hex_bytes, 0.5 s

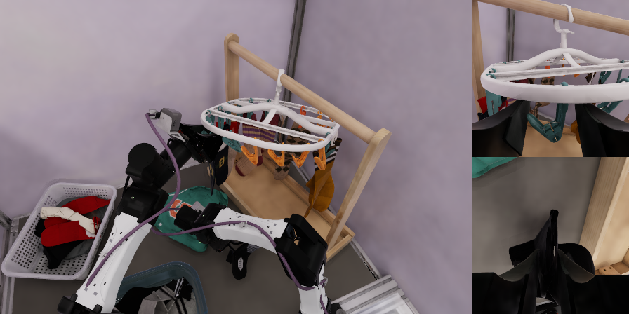R -38 901 451, 11 87 47, 66 -42 62, 17. L -57 514 549, 66 -29 70, 67 -21 -71, 50. Camera 1013, -1 74 67, 100 1 0

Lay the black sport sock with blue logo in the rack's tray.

8198367868027FA7FEFFF8008008008008008006B8
